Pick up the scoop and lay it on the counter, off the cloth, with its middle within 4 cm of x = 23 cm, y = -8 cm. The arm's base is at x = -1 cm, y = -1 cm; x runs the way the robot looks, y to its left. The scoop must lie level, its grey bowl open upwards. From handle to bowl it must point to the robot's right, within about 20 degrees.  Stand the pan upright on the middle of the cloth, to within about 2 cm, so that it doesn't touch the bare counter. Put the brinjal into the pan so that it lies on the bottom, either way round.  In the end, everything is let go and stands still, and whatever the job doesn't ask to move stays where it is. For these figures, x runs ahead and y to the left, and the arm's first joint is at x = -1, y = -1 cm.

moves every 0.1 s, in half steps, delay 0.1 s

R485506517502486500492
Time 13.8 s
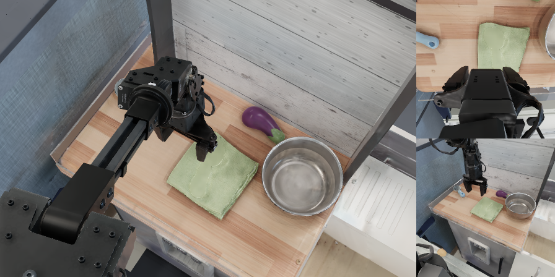C568 R493677321502599489415507552052

R474512530502470500492
R466518540502462502495
R464518540502462502500
R468518538504464502500
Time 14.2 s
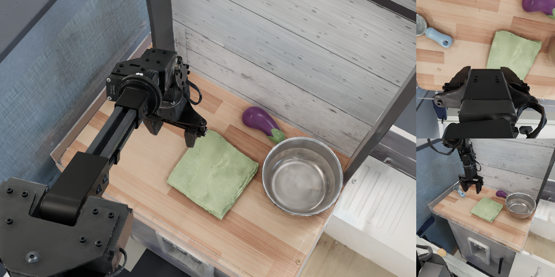C568 R489679327503600491407506536045

R468516534502464502500
R470516532502464502500
R472514532502464502500
R474514530502464504500
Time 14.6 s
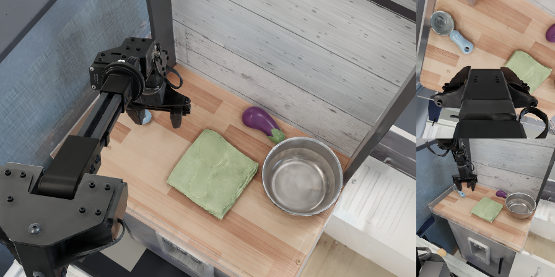C568 R483682334504600495401505510045

R476514528502464504500
R477514525502464502500
R481514523502466502500
R489508515502480502500
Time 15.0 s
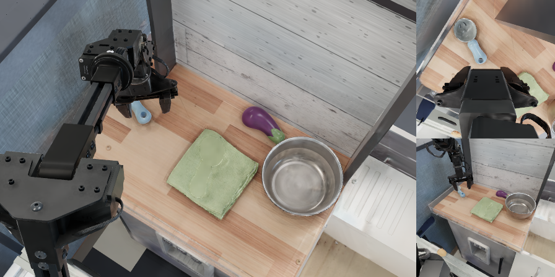C568 R478684339503600497401503484045

R491508511500480502500
R491508513500474504500
R491508511502480504500
R492508508502480502500
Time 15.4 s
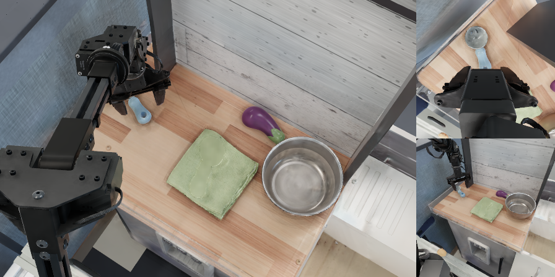C568 R476686342502600499405501469045

R492506508500474502500
R492508508500478502500
R494510506500480502500
R496512504500478502500
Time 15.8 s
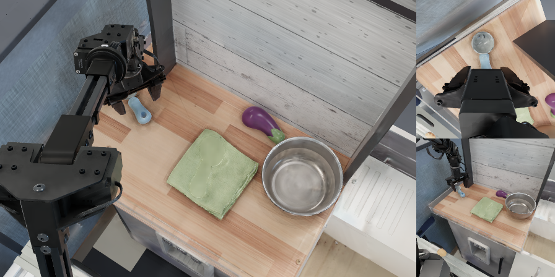C568 R474687344501600499411500454045

R498506504500488502500
hold
hold
hold
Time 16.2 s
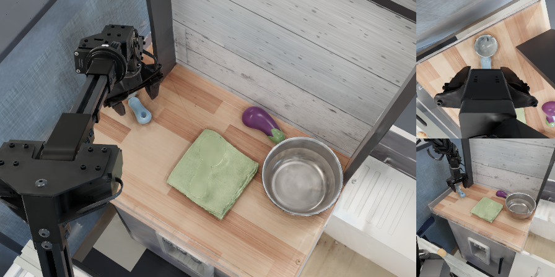C568 R474688344500600500415500448045

hold
R506514496
R508528494500496500500
R508534492
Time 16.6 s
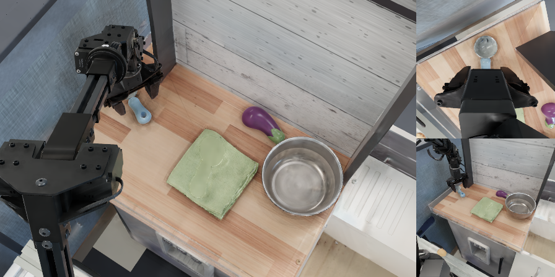C568 R474689345500600501415500447045

R505532490
R503526490
R504520492
R502514492498500500460
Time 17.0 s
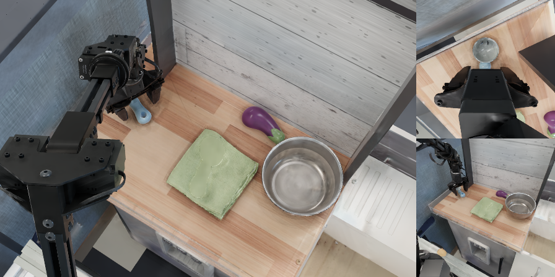C568 R474694345500600501416501445045

R502508492498500500460
R502504492498500500470
R502504494498500500481
R502504494498500500481
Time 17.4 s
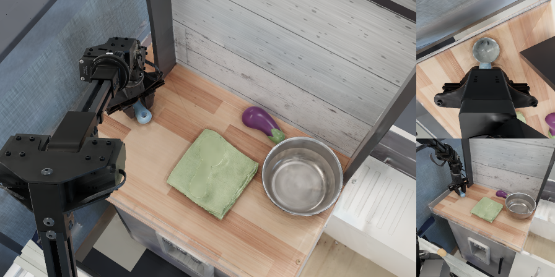C568 R474695345500600501416501445020

R502504494498500500481
R502490498
R502476502
R502462504
R502456504
R503464510
R503476512506500500490
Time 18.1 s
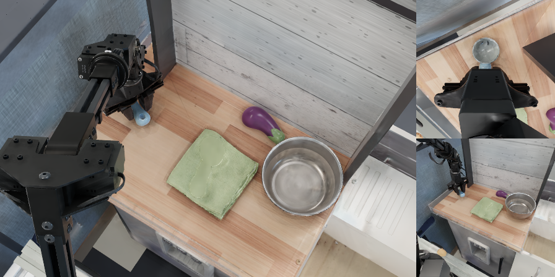C568 R474692343500600497416498445020

R502484508
R502486506
R502486508
R502486508
R502488506
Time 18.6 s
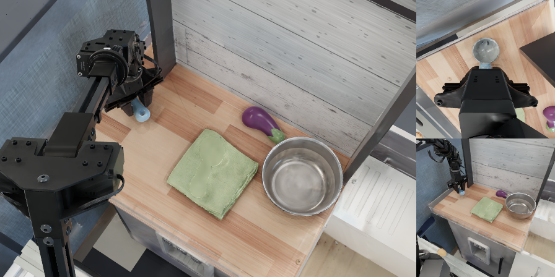C568 R474691344500600499417499445020

R502492502
hold
hold
hold
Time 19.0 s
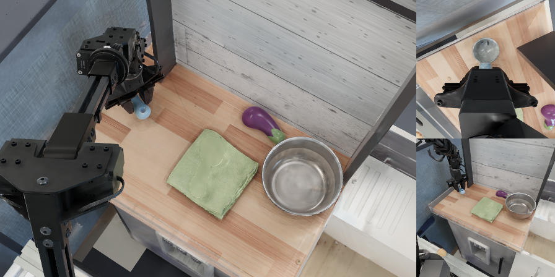C568 R474689344500600499416499445020

R506500492500518500490
R513502483500534500490
R521500475500540500490
R522504467500540500490
R526506460500540500490
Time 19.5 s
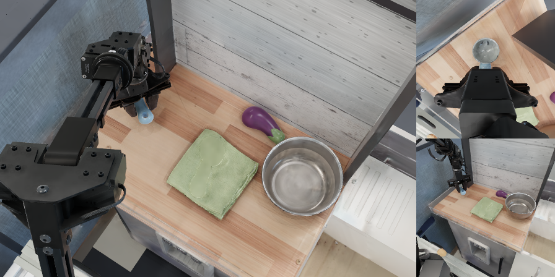C568 R477689341499600499407499463020

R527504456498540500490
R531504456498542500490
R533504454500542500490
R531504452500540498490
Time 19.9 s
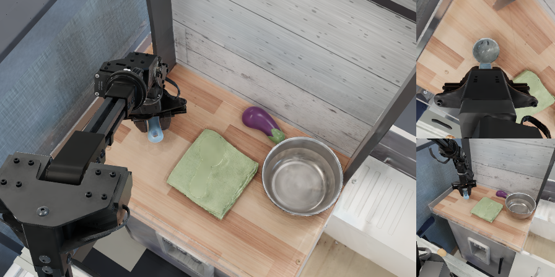C568 R482689334499600500400499490016

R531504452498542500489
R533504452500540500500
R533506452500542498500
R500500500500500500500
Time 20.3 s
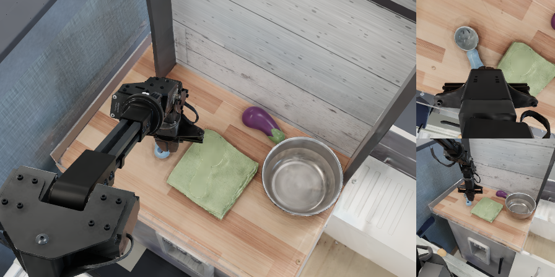C568 R488689325499600500402499519000

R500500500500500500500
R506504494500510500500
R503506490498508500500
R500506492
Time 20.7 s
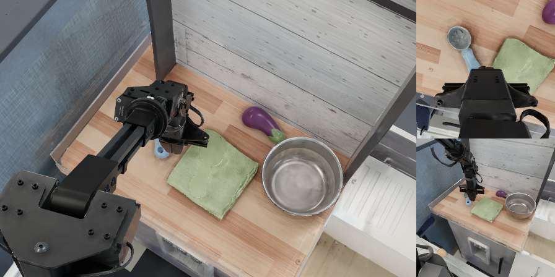C568 R489688325500600502402500522000

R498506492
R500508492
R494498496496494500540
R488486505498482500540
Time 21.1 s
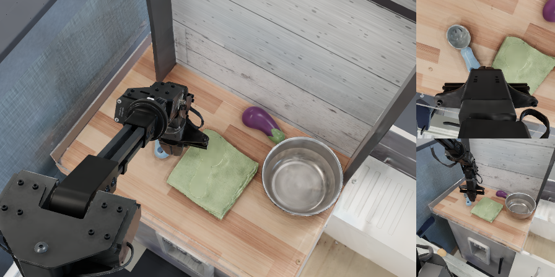C568 R489689324500600501403499523006

R483486517500478500532
R481492521500478500513
R485498517502484498500
R487504513500484498500
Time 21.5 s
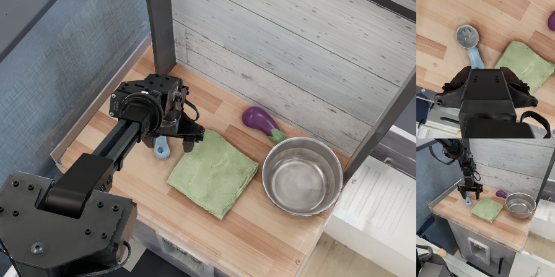C568 R487687326500600500401499512043

R487506513498482500500
R487504515500484500500
R489512509498484500500
R489514509498480500500
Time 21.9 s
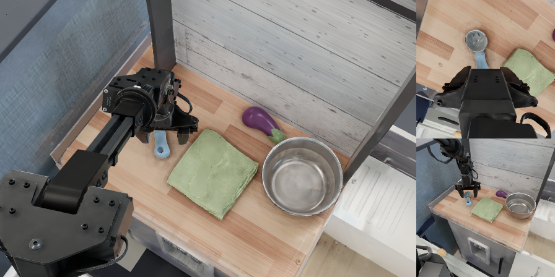C568 R485686328500600501400500503044

R490512507498484500500
R494514506498486500500
R494516504498486500500
R496514504498492500500
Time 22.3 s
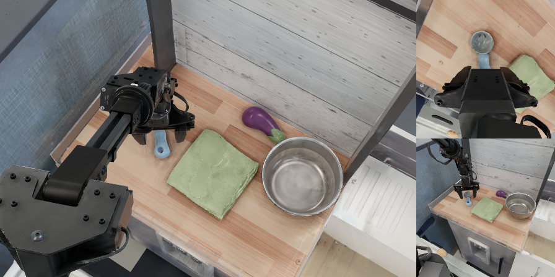C568 R484688329500600500400500493044

R496508502
R498504502
R498504502
R498504502
R498504504
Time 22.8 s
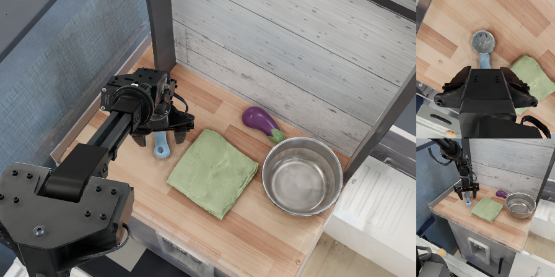C568 R484689329499600499400499492044

R498504504
R498504500
hold
hold
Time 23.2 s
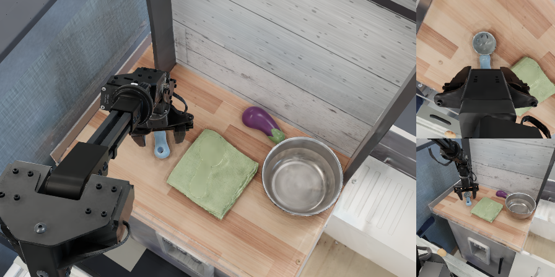C568 R484689329499600499400499491044

hold
R500512498
R498526498
R498530496500498500500
R498528496
R498522494
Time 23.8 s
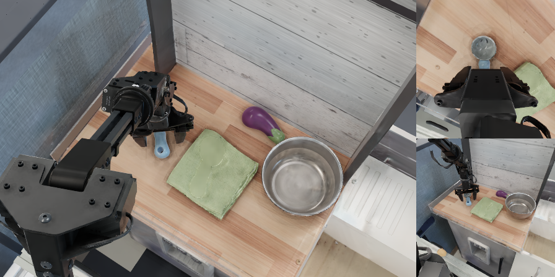C568 R484693330500600501401500490044

R498520492
R500512492498500500460
R500506492498500500460
R500504494498500500471
